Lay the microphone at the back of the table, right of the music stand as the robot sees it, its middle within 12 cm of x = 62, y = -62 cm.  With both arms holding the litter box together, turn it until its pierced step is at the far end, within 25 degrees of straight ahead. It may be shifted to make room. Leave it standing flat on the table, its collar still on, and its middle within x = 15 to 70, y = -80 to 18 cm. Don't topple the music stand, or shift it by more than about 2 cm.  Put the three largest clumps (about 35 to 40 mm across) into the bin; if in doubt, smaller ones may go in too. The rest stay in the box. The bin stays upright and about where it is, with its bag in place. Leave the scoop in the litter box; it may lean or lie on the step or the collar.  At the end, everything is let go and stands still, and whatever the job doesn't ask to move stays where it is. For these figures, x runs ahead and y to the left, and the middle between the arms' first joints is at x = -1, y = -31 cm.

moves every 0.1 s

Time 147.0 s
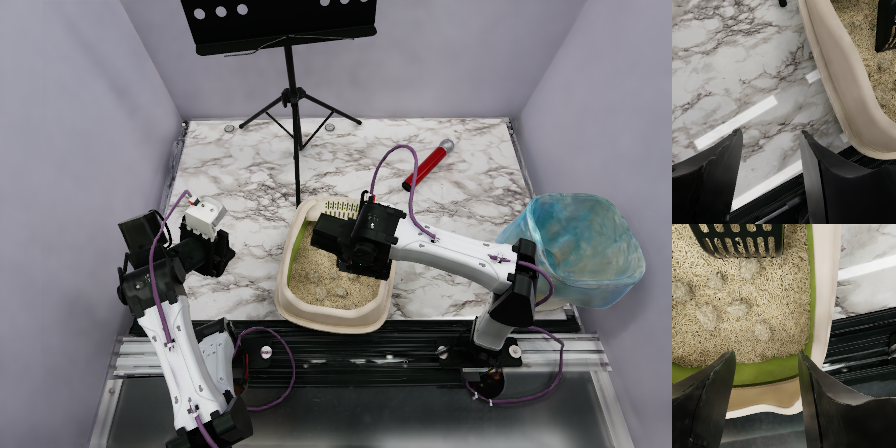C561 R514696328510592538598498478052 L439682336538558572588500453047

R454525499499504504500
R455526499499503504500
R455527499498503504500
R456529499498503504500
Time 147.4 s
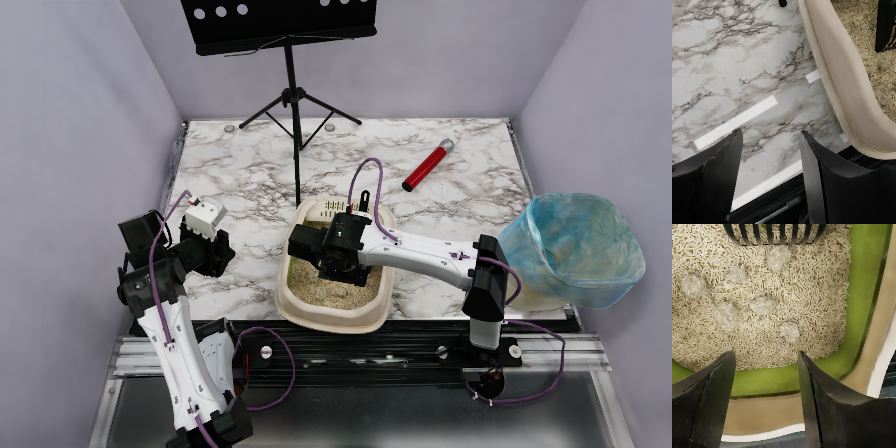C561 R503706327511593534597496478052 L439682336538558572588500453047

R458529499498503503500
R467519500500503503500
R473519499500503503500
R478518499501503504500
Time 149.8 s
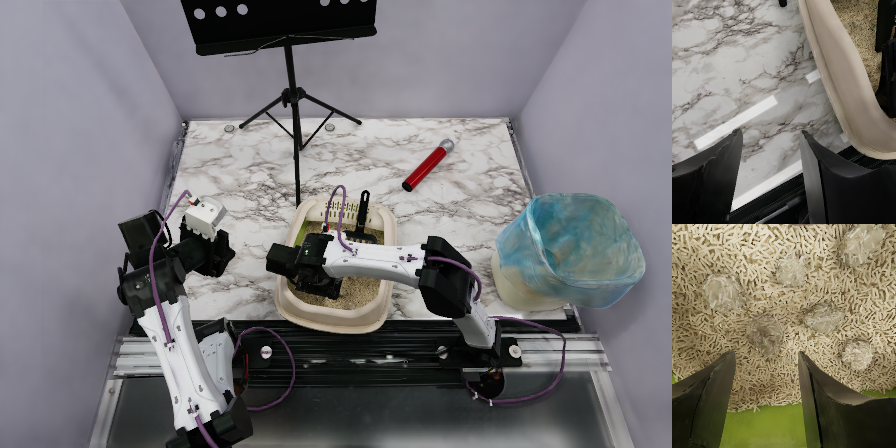C561 R490726326509595531597499475052 L439682336538558572588500453047

R501499502
R501499502
hold
hold
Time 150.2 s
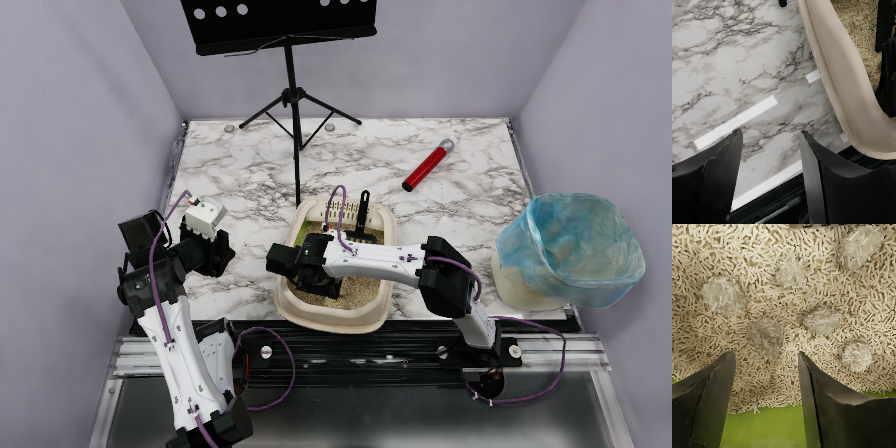C561 R490726327510594532597499475052 L439682336538558572588500453047

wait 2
R499505501
R498512502
R498517502
R498519502
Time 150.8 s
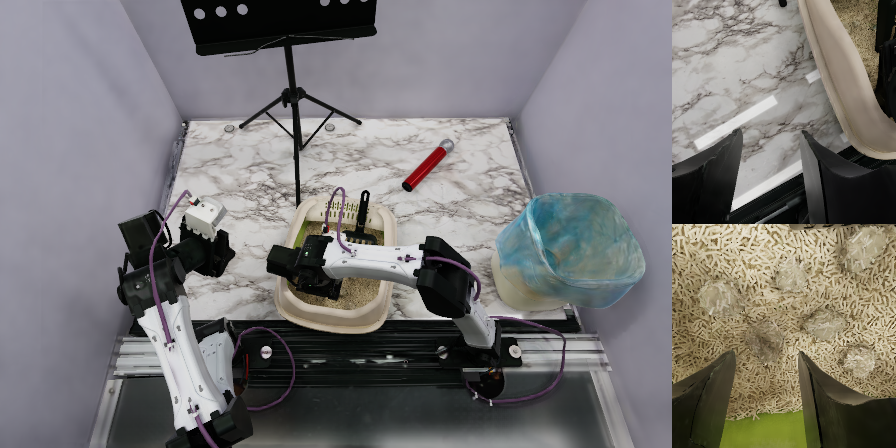C561 R490728327510594532597498475052 L439682336538558572588500453047

R498518502
R497514502
R497511502
R497510502
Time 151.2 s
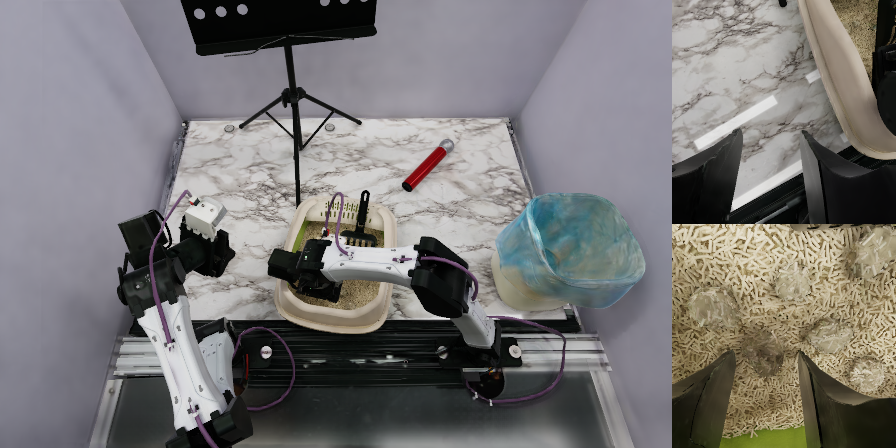C561 R490732327510594532597498475052 L439682336538558572588500453047

R498510502
R499510501
R499508501499500500494
R499505501499500500494
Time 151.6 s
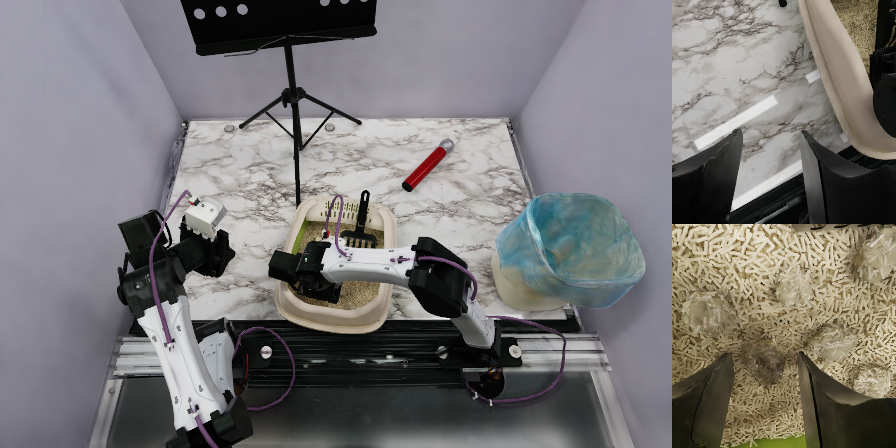C561 R490734327510594532597499475049 L439682336538558572588500453047

R499503501499500500487
R499502500499500500487
R499502500499500500487
R499502500499500500487
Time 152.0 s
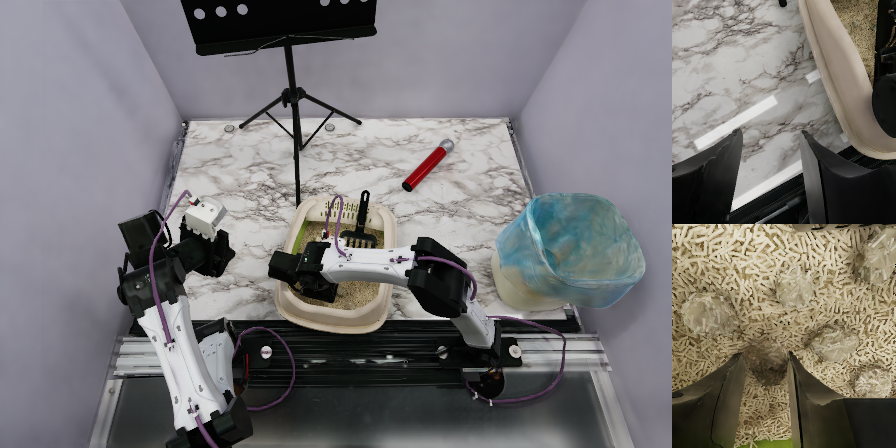C561 R490734327510594532597498475032 L439682336538558572588500453047

R499502500499500500487
R498501500499500500487
R499500500499500500487
R499500500500500500494
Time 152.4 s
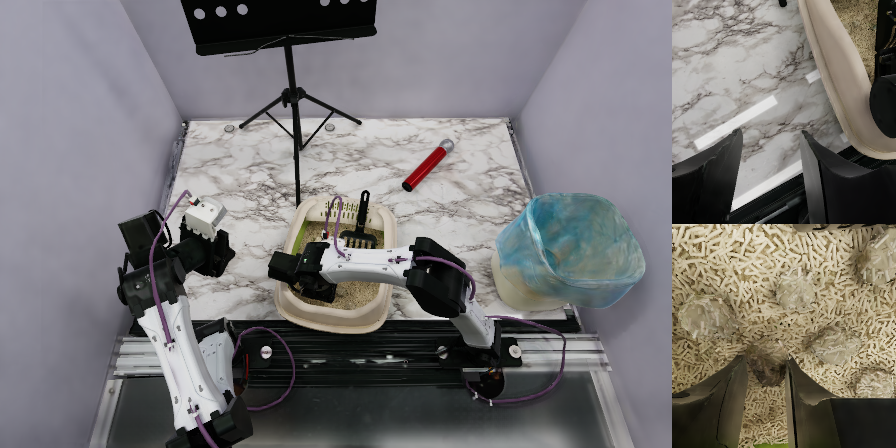C561 R490735327510594532597498475029 L439682336538558572588500453047

R499499500500500500494
R499484500500500501494
R499470500500500501504
R498448500
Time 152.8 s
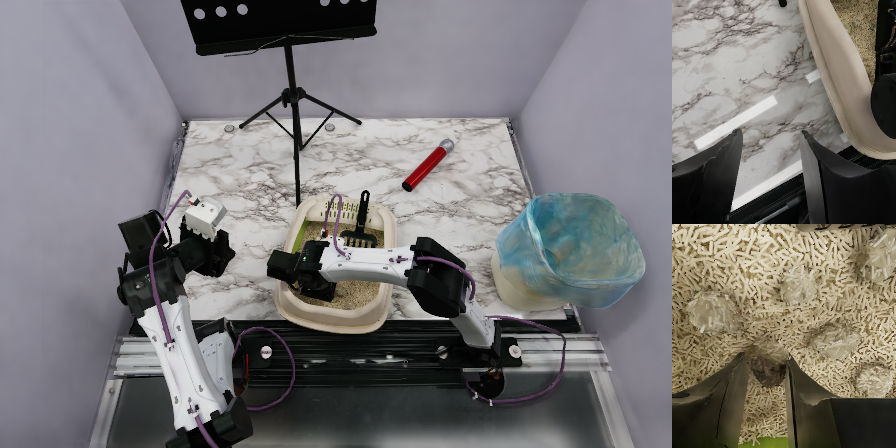C561 R488732327510594532597499475029 L439682336538558572588500453047

R500431499500500502500
R506420498500500502500
R514416496500500501500
R531418495501500502500
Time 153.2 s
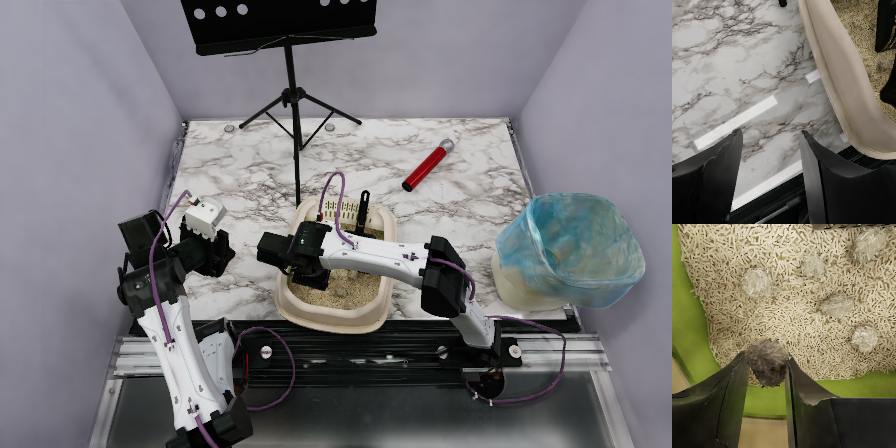C561 R485713328506594533597503475029 L439682336538558572588500453047

R544419496503500504500
R542440496503500503500
R545450499504500504500
R547463502504499503500
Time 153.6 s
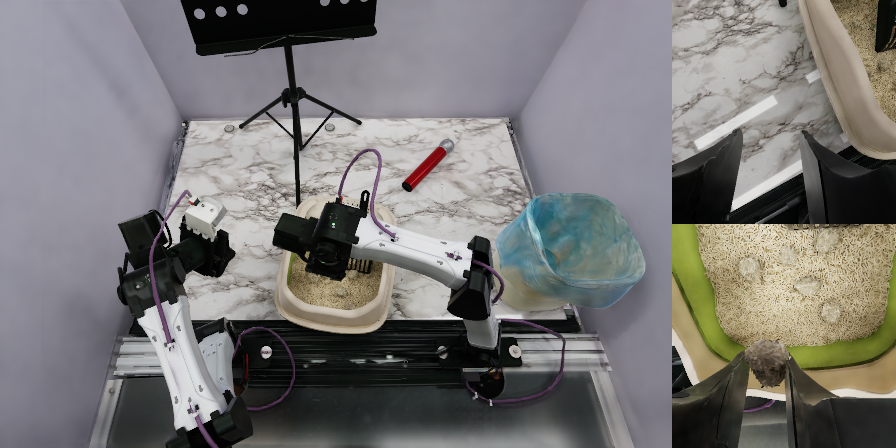C561 R495695327501594535596509475029 L439682336538558572588500453047

R552473504505499501500
R552470507506499502500
R538473507507499503500
R537476507507498502500
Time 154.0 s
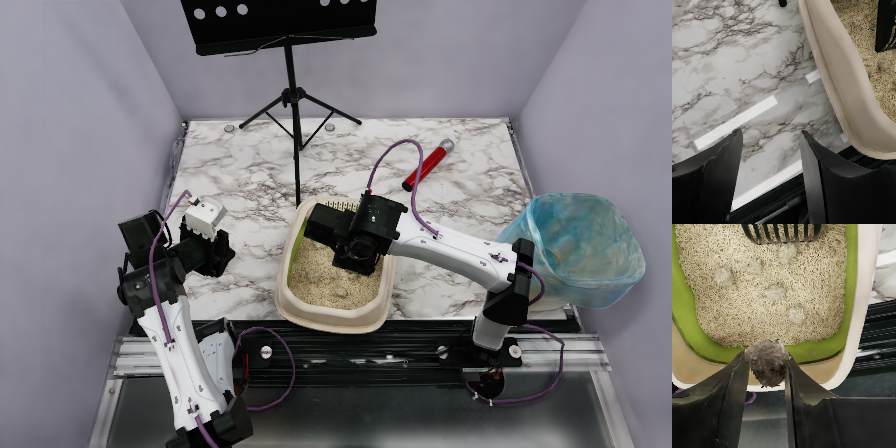C561 R508688328499593537596511474029 L439682336538558572588500453047

R541481506506498499500
R536487505505498498500
R541483507506499498500
R545482506507499497500
